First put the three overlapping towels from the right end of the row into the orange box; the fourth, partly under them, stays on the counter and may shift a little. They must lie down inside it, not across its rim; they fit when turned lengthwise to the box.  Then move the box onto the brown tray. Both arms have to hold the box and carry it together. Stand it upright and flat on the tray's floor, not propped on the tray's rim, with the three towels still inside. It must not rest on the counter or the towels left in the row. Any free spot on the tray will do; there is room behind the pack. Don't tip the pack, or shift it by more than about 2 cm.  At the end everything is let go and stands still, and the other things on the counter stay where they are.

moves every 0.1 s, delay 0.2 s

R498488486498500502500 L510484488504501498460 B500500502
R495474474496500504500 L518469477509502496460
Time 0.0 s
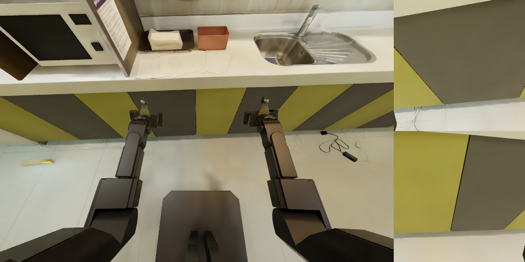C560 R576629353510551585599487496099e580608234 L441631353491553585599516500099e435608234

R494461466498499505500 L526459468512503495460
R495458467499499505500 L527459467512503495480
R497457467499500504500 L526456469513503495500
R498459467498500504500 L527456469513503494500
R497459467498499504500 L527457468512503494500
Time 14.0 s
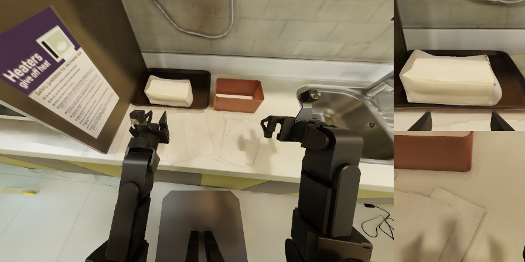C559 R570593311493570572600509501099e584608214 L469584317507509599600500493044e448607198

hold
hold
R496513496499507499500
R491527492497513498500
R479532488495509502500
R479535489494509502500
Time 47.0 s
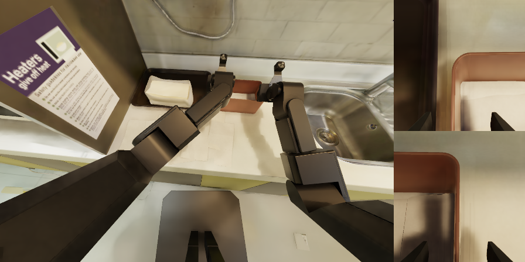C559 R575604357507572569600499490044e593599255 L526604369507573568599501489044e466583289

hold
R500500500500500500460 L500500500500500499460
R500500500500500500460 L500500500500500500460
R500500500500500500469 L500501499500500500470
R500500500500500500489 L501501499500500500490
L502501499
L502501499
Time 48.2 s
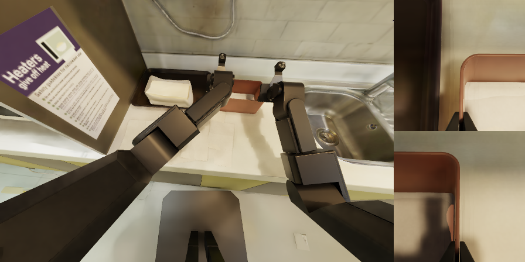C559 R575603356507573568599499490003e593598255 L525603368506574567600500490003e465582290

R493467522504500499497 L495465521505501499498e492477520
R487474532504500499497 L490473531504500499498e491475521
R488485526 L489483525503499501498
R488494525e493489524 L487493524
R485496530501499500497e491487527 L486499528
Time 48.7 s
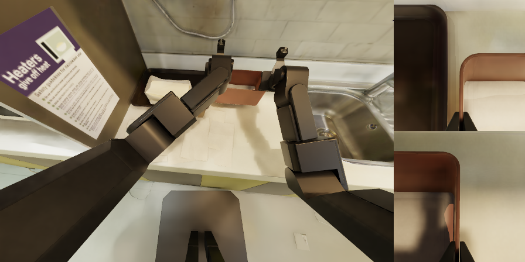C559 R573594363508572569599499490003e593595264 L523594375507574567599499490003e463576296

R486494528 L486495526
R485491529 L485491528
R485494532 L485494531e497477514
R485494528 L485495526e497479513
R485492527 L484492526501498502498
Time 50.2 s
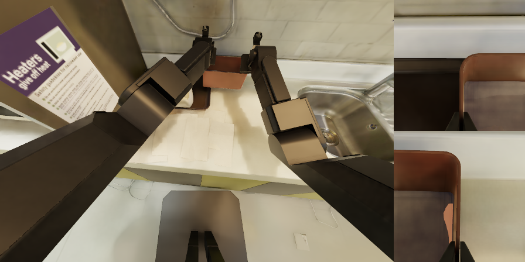C559 R560595390506573568600499492003e580583287 L509594402506574567600501491003e463558306

R495490511 L494490511502500503498
R495489510 L495491510
R497491507 L497493506
R500491505 L499494504
R500490504 L499493503
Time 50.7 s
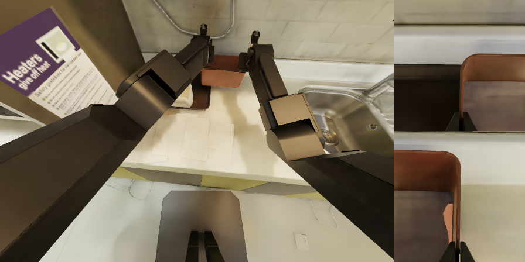C559 R559596393506573568600499492003e578581289 L508594405506574567600499491002e464554308

R500490504 L499493503
R500490504 L499492503
R500490504 L501492503
R500492503 L501494502
R500495501 L500498501
R500498500
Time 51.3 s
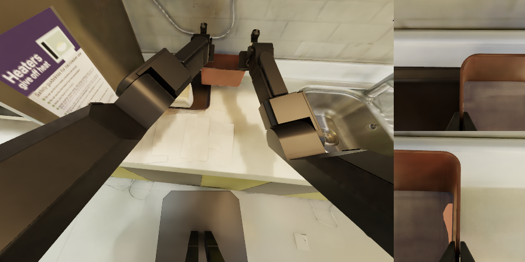C559 R559594394506573568600499492003e578580290 L508593405506574567600500491002e464554308

R500498500
hold
R485499500 L484500500
R470499500 L469500499
R469500500 L469500500
R466502500 L467504500
R467503500 L468505499
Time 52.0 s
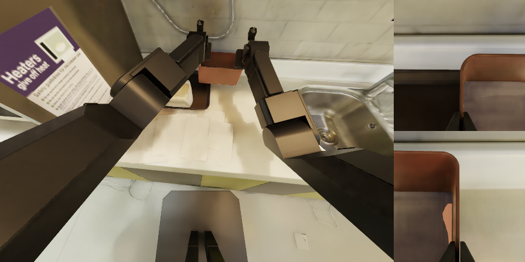C559 R551593394506572569600500492003e574580291 L500591406505573568600501492003e458554308

R469502501 L469504499
R467502502 L467505499
R467503502 L467506499
R468503502 L467506500
R466503502 L466506499
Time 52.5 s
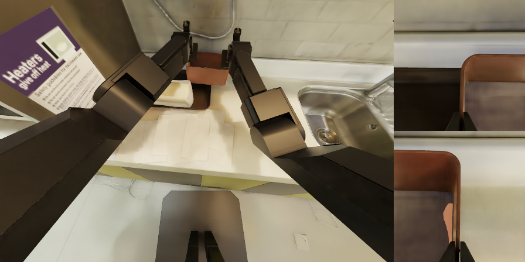C559 R537594395506572569600500491003e564579294 L487592407504573569600502491003e447556306

R466504502e482488509 L465506500
R467503502e485488509 L467505500
R467503502 L465507499
R467505501 L467507499
R466505501 L466508499
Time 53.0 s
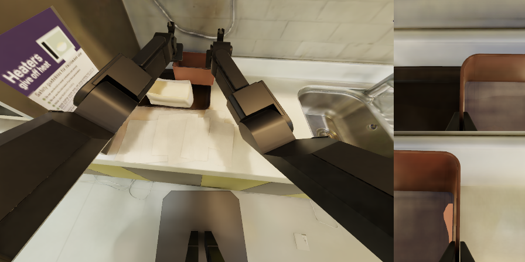C559 R522594396506572569600500491003e555574297 L472593408505573569600502491003e438557304

R474509500 L474512499
R483513500e492491505 L483515498
R487515499e496492504 L487517497
R491511500499498497497 L490516497
R495510500 L494513498
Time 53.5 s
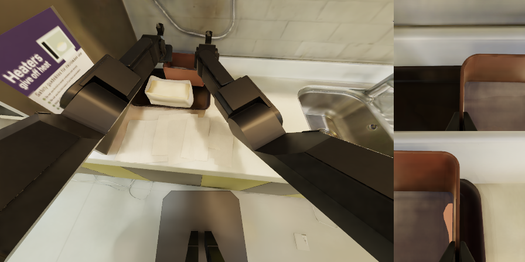C560 R513596396507572569599501489003e547569298 L462594409505572569599502490003e432555303

R496510499 L496512498
R497511498 L497513497
R498512498 L498514497
R499513498e504497502 L498516496
R499513497e505496503 L498515496
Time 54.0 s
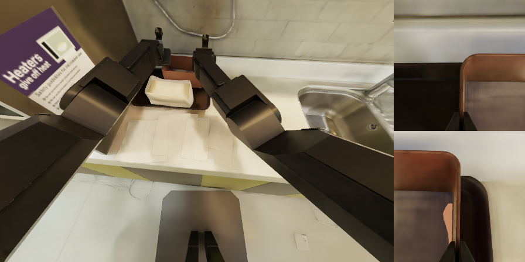C560 R511599397507571570600499490003e546568299 L460597409506572569599502490003e432556303

R501506499 L501511496
R502503500 L503505497
R502503500 L504504497
R502503500 L504505497
R502502500 L504505497
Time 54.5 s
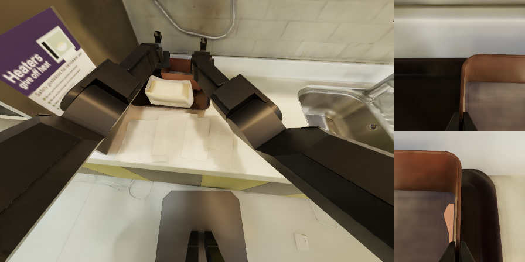C560 R509601396506572569600500491003e546567299 L459600409505573568600502491003e432556303

R502502500 L504504498
R502503499 L504504498
R502502499 L503503498
R502502499 L504503498
R502502499 L503502499
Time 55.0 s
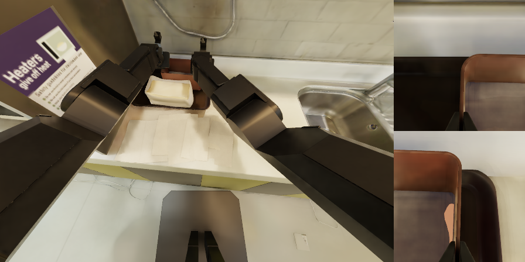C560 R509601396506572569600499491003e546566299 L458600409505573568600501491003e432556303

R501502499 L503501500
R501501500 L502500500
L502500500
hold
R501502499
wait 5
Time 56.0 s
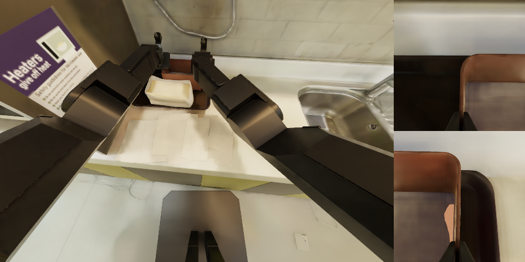C560 R510601396507572569600499491003e546566299 L459601408506573568600501491003e432557302

hold
R499500500500500501527 L500499500500500500528
R499500500500500501527 L500499500501500500528
R499500500500500500522 L499499500501500500521
R499500500500500500505 L495500500
L493499500
L493499500
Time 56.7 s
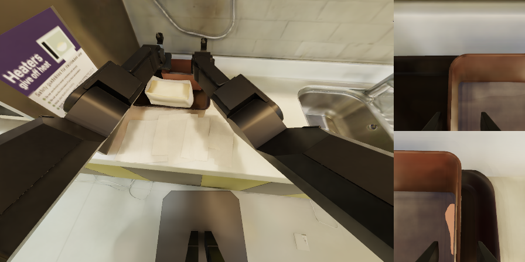C560 R510602396507572569600499491028e547566299 L461601408507573568599500490029e432557302

L495499500
R499487499 L494486499
R499474498 L495474498
R502462497 L504463498
R507459495504499500500 L514460497
R511467494504499500500 L521468497
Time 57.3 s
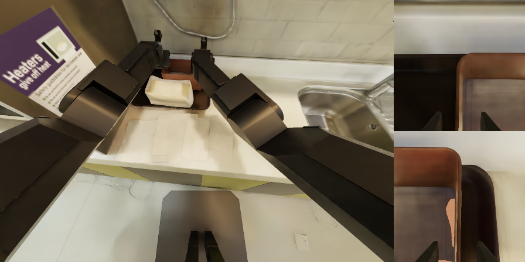C560 R509599394506575566600500491028e548566300 L460597407506574567600500491029e430557302

R510479492503499500500e521500501 L519476499503501500500
R507491490e518500501 L514485499
R506494492 L513489499
R504493494 L515490499
R502494494 L516491499
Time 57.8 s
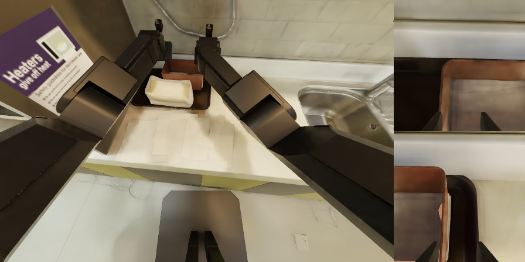C560 R514588391507573568600500491028e555567300 L464588405506574567600499492029e429557302

R504495494 L515491499
R506496494 L514492499
R506495495 L513492499
R503497497e509497502 L511494500
R502498498e506496502 L509495500
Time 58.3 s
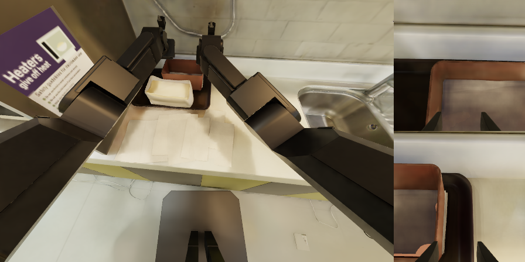C560 R516586389506573568600500491028e558567299 L468586404506573568600499492029e430557302

R501497500 L507496501
R501493501 L506496501
R501494501 L506497501
R501494501 L506497501
R501495501 L505497501
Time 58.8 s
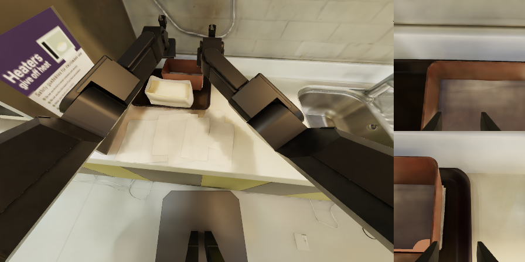C560 R516587388506574568600500491028e560567299 L469585403506573568600500491029e431557302

R501496501 L502498501
R500497501
R500497501
R500498500
hold
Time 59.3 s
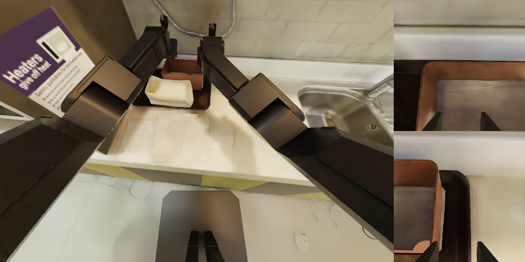C560 R516586388506573568600500492028e560567300 L470585403507573568600500491029e431557302

hold
L501498500
L501498500
hold
hold
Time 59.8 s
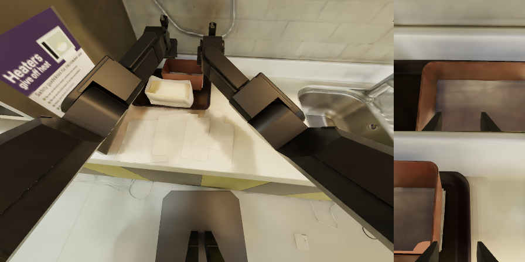C560 R516586388506573569600500492028e561567300 L470585403506573568600500491029e431557302

hold
hold
hold
hold
hold
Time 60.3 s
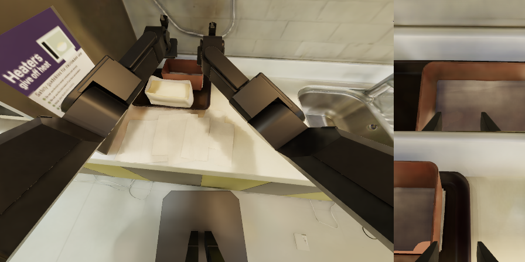C560 R516586388506573569600500492028e561567300 L470585403506573568600500491029e431557302

hold
hold
hold
hold
hold
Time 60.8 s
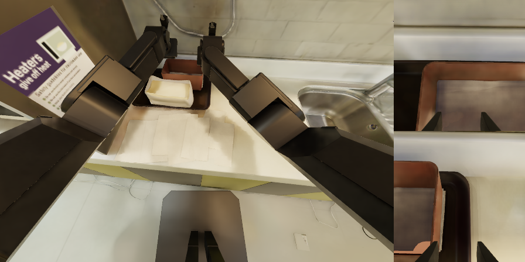C560 R516586388506573569600500492028e561567300 L470585403506573568600500491029e431557302

done
